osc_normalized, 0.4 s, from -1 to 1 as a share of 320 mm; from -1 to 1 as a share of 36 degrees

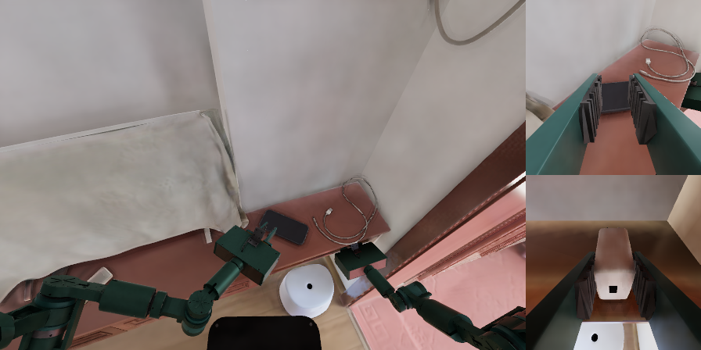R 460 -311 -106, 85 26 -45, 29 -96 0, 28. L 391 -20 134, 75 -50 -43, -56 -83 -1, 23. Base. Camera 63 -3 832, 61 0 -79, -1 -100 -1

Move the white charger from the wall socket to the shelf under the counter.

[0.004, 0.001, -0.014, 0.000, 0.000, 0.000, 1.00, 0.000, 0.000, 0.000, 0.000, 0.000, 0.000, 0.46, 0.000, 0.000, 0.000]
